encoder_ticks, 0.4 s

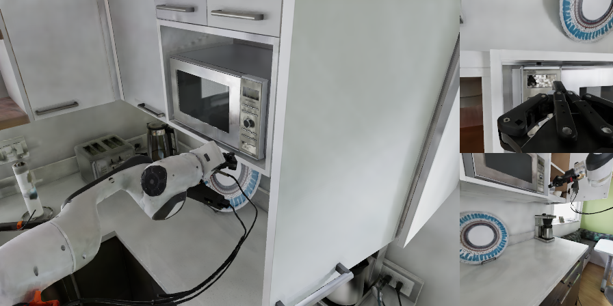R joints 25 -25 -15 -122 21 171 -28, 618 62 564, 92 26 -28, -27 96 1, 0. Camera 21 -594 1058, 59 65 -48, 74 -67 0
2332,1760,1874,661,2288,3991,1725,0

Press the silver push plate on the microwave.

2563,1854,1657,783,2438,3973,1525,0
